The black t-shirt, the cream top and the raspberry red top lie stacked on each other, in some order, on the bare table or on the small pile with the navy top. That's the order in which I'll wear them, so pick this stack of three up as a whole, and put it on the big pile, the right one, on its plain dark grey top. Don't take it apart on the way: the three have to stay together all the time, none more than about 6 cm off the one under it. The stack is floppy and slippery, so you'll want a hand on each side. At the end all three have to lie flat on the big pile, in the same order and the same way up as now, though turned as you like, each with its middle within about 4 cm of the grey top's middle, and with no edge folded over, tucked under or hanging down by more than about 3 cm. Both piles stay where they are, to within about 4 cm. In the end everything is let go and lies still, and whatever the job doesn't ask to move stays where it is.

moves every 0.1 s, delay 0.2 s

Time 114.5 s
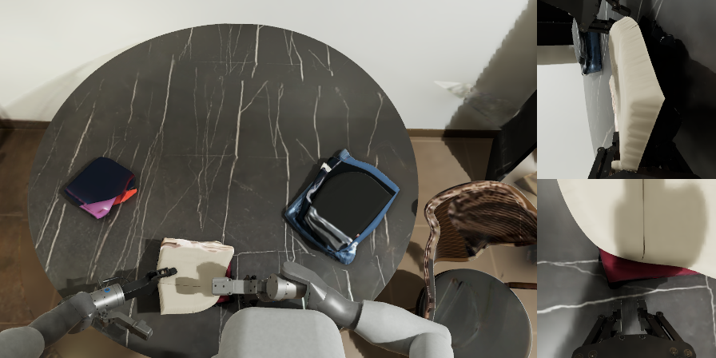C562 R487808321456589515499483599019e590743280 L444795331580538546472592473033e384701260

R502504506496484481500 L499500501
R502503507498487484500
R502503508499491488500
R502502505500496494500
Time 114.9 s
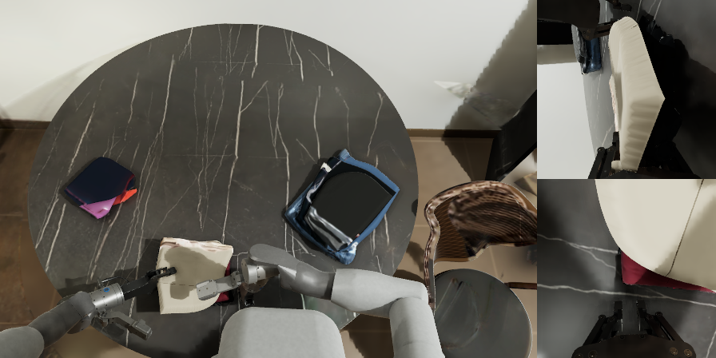C562 R488809320482598498471497596017e576729299 L443795332580538546472592473033e384701260

R502501505
R503502503
R502502503
R502501503
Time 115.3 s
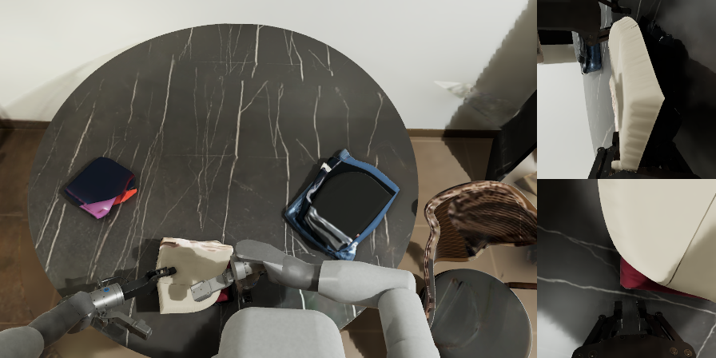C562 R488809321489599496465500594017e570724303 L443795332580538546472592473033e384701260

R502501502
R502501502
R501501501
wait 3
R499501501
R497501501
R495501500
R494502499
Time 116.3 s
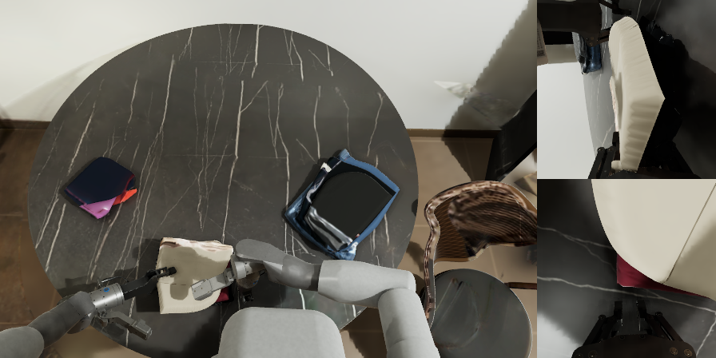C562 R488810322490599497466500594017e569724303 L443795332580538546472592474033e384701260

R495502500
R497502499e495495503
R498502499e497494504
hold
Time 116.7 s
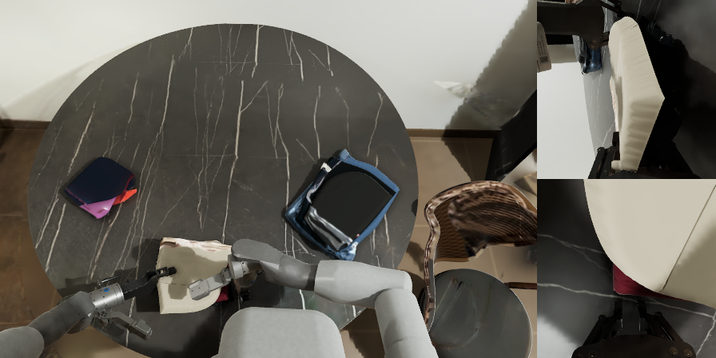C562 R487811322490599497466500594017e568724303 L443795332580538546472592474033e384701260

R499501500
hold
R499502499
R499502498
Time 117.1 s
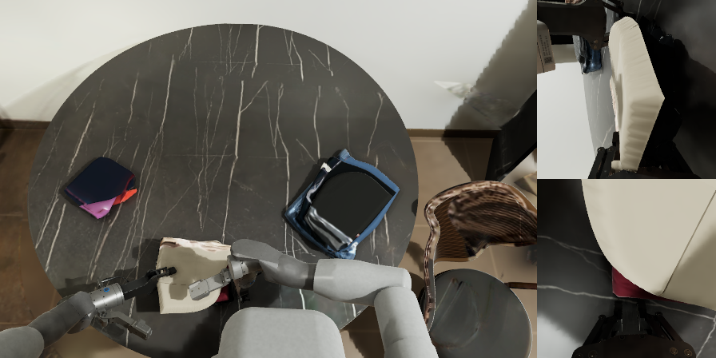C562 R487811322490599497466499594017e567723303 L443795332580538546472592474033e384701260

R500500500
hold
R500499500
R500498499
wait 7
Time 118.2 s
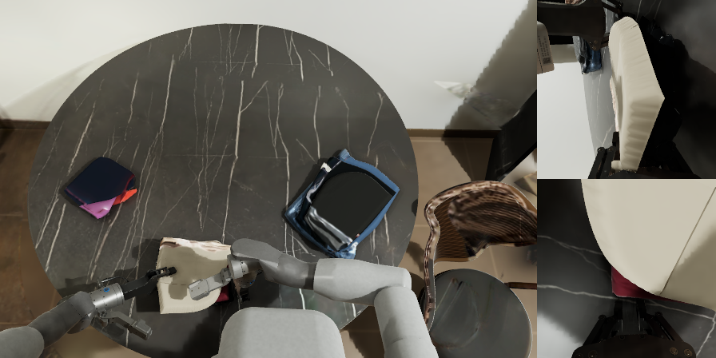C562 R487811322490599497466499594017e567723304 L443795332580538546472592474033e384701260

hold
R499500499
R498500497
R497500497
R496500497
R496500498
R495500499
R500500500
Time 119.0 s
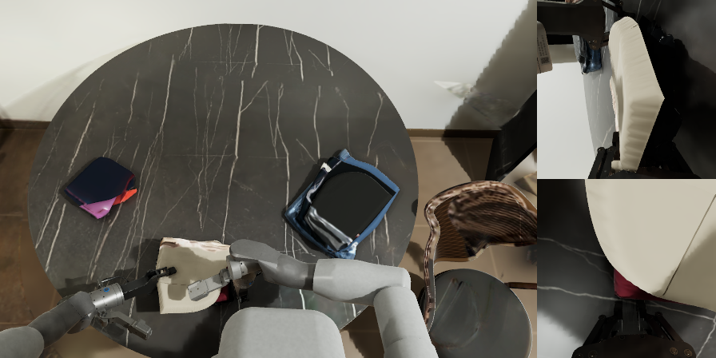C562 R486811322490599497466500594017e567723304 L443795332580538546472592474033e384701260

R500500500
hold
hold
hold
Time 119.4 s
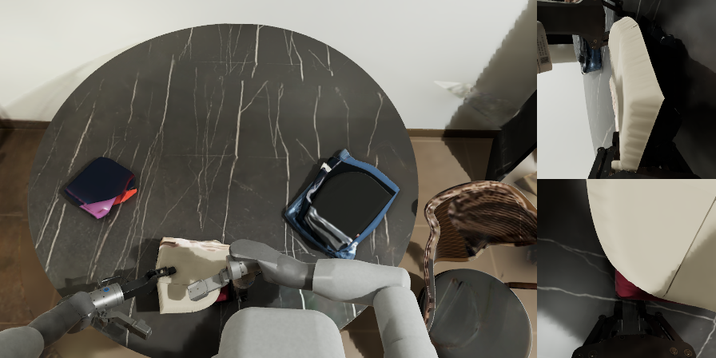C562 R486811322490599497466500594017e567723304 L443795332580538546472592474033e384701260

hold
R499501500
R498501500
R498501500
R497501500
R496501499
R496500499
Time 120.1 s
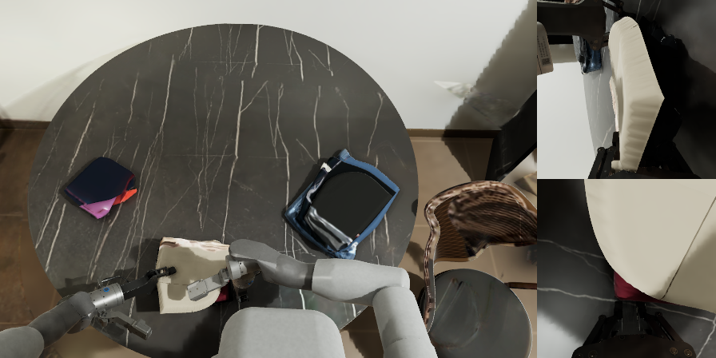C562 R486811322490599497466500594017e566723304 L443795332580538546472592474033e384701260

R496500499
R497500499
R497499499
R498499499
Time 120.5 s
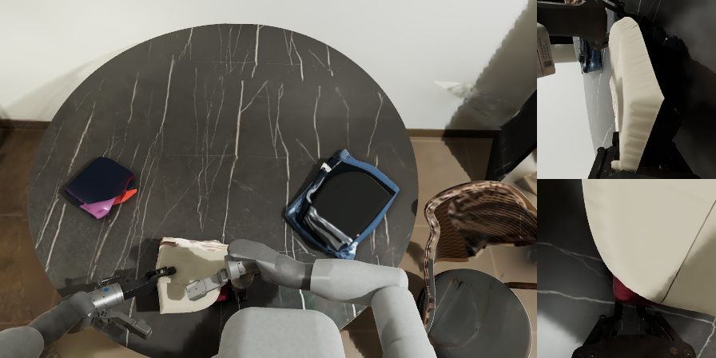C562 R485811322490599497466500594016e566723303 L443795332580538546472592474033e384701260

R498500499
R498500499
R498499499
R498499499
R498499499
R498499500
R498499500
R498498499
R498498500
R498497500
R498497500
R498496500500500502500
R497496499499500504500
R497497500499500505500
R498498500499500506500
R498498499499501507500
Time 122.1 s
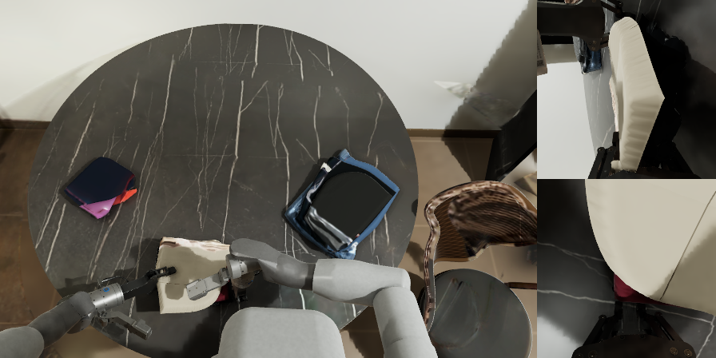C562 R485810322488599496466499594016e567724303 L443795332580538546472592474033e384701260

R500499499499501507500
R499499499499500507500
R499499499499500507500
R499498499499501508500
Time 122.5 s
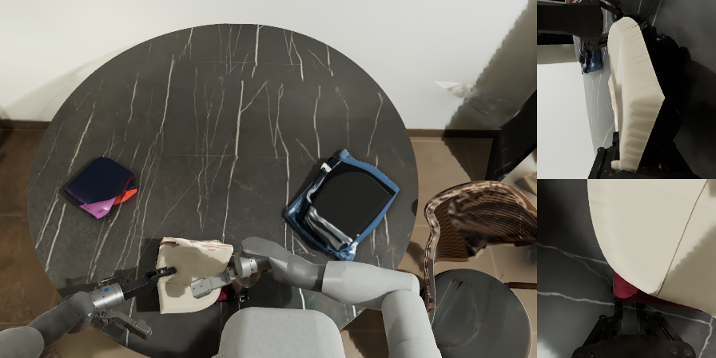C562 R484810322478598495467497594016e572726301 L443795332580538546472592474033e384701260

R499498499499501508500
R499499499499500508500
R499499499499500508500
R500498500498501507500
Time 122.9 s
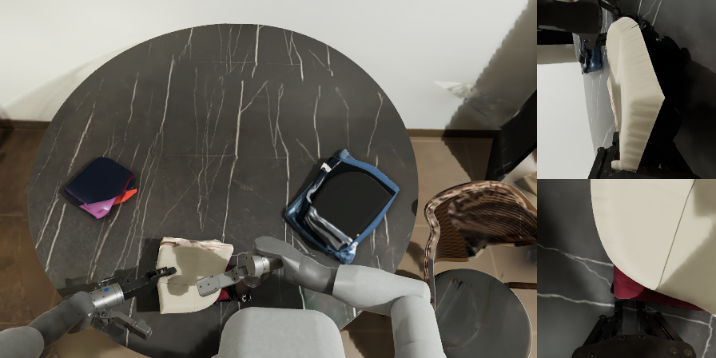C562 R483809322468595494468495594016e578729299 L443795332580538546472592474033e384701260

R499498500498501507500
R499498500499500507500
R499498499500500506500
R498498499500500506500
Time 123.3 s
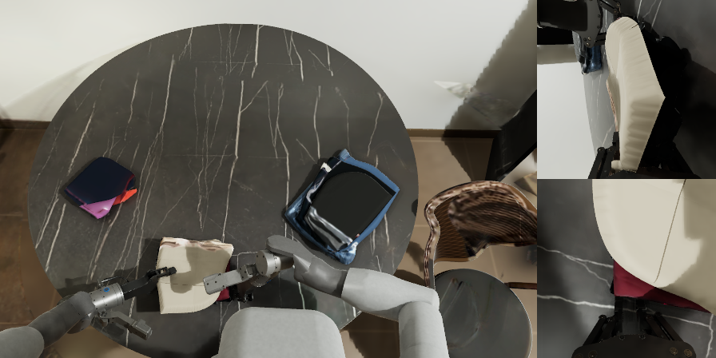C562 R483809322459591493469493595016e583731296 L443795332580538546472592474033e384701260

R498498499499500506500
R498498499499500505500
R499498500
hold
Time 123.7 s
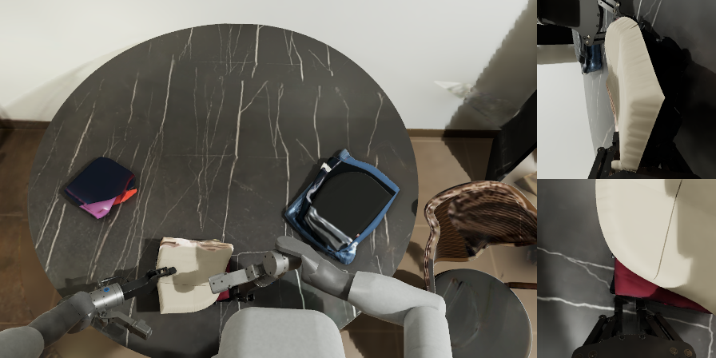C562 R483808322452587492469491595016e586732294 L443795332580538546472592474033e384701260

hold
hold
R499499500502500502500
R498498500504501503500
R499499499504501504500
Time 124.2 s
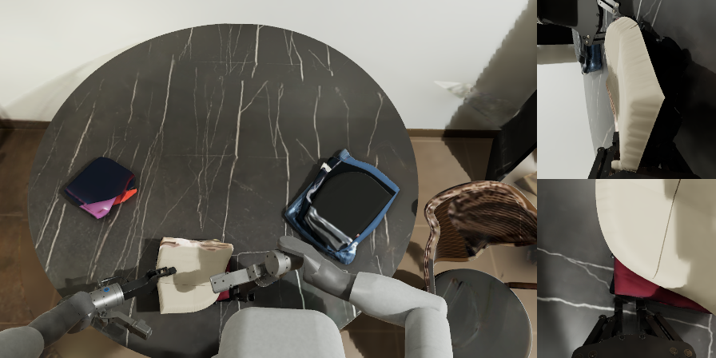C562 R483808322450586493469490595016e587733293 L443795332580538546472592474033e384701260

R499499499504501504500
R499499500505501504500
R499499500505500504500
R499499499505500504500
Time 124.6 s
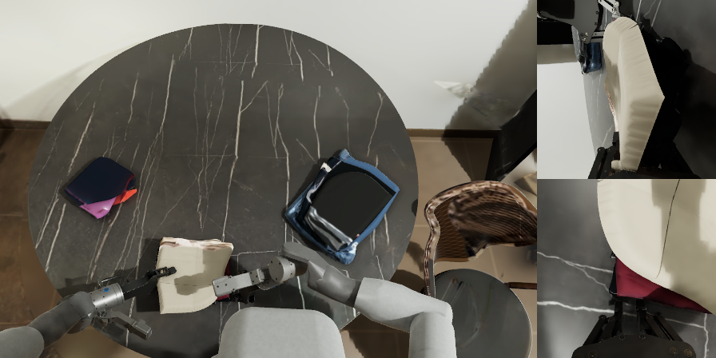C562 R482807322446584498472484594016e590734290 L443795332580538546472592474033e384701260

R499499499505501504500
R498499499503503504500
R498500499501504503500
R498500499500505503500
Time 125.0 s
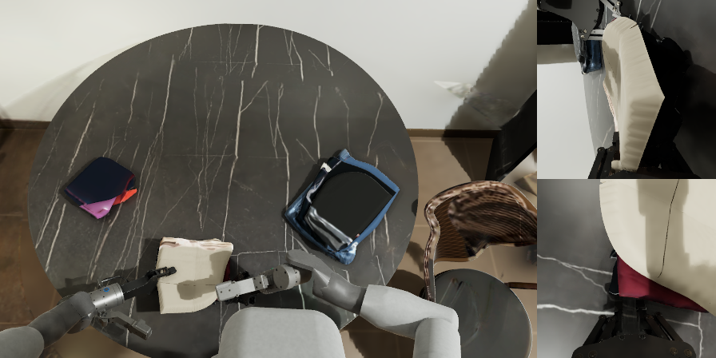C562 R482807322441581504474476594016e593736287 L443795332580538546472592474033e384701260

R499499499500505503500
R499499499501505504500
R498499499501505504500
R499500498500505503500
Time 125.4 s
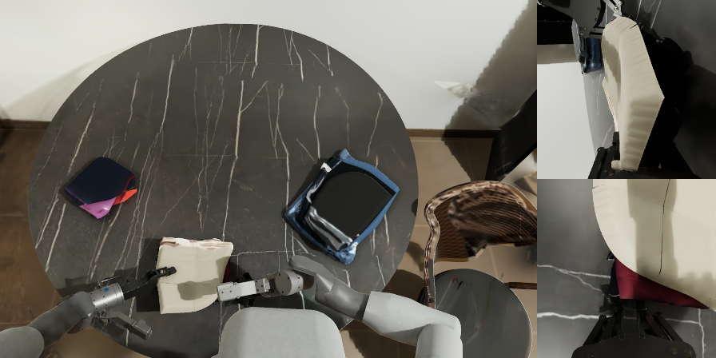C562 R481807322438578509481474595016e594738284 L443795332580538546472592474033e384701260

R499500498500505503500
R499500498501505503500
R499500498501505503500
R499499498500505503500
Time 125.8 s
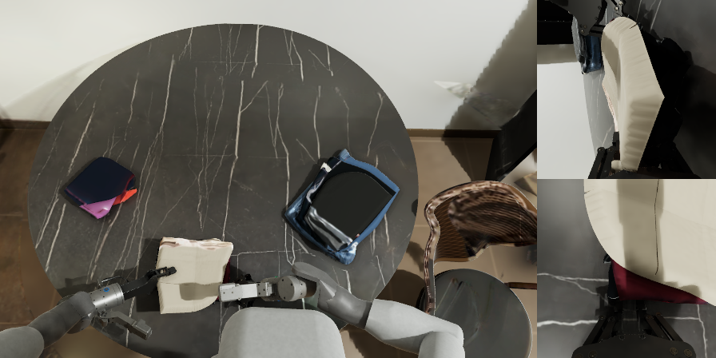C562 R481807322436575514490473596016e596740280 L443795332580538546472592474033e384701260

R499499498500505502500
R499500498500506502500
R499500498500506502500
R499500498500506503500
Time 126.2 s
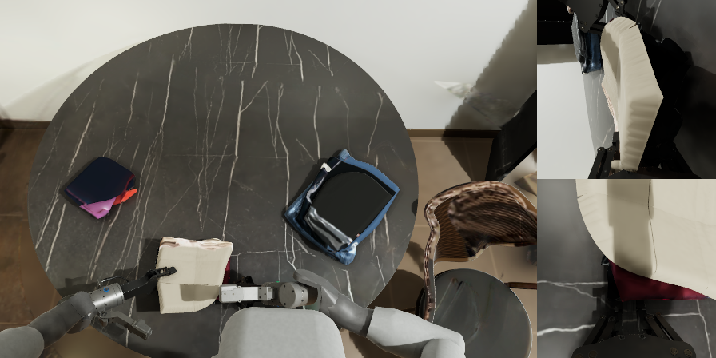C562 R481807322435573519497472596016e596742277 L443795332580538546472592474033e384701260

R499499499500506503500
R500501498500506502500
R501501498500506501500
R501501498500505502500
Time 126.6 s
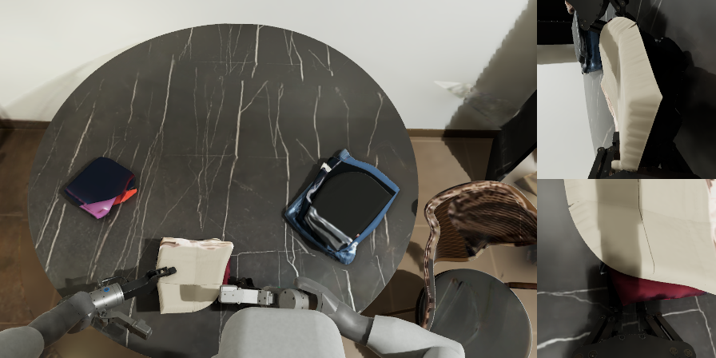C562 R480806322434570526507472596016e596745272 L443795332580538546472592474033e384701260

R500501498500505502500
R500501498500506502500e497508485
R500501498500506502500e497508484
R500501498500506502500
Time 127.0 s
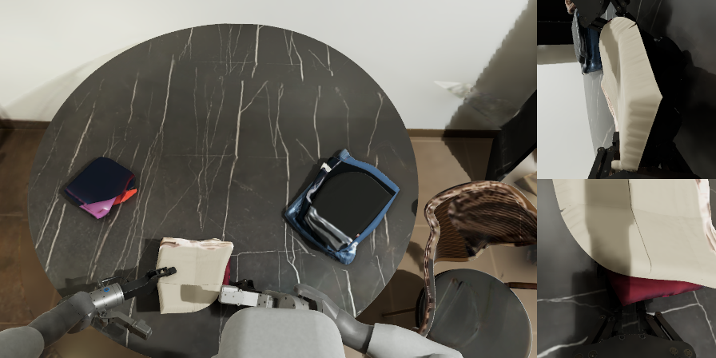C562 R480806322434568531516472595016e596747268 L443795332580538546472592474033e384701260

R500501498500506501500
R500501498500506502500
R499501498501506502500
R499501498501506502500
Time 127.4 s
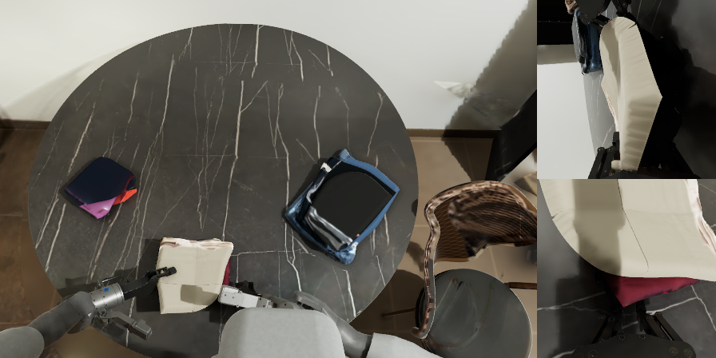C562 R480806322435567537525472593016e595750263 L443795332580538546472592474033e384701260

R499501497500505502500
R500501497
R500501498
hold
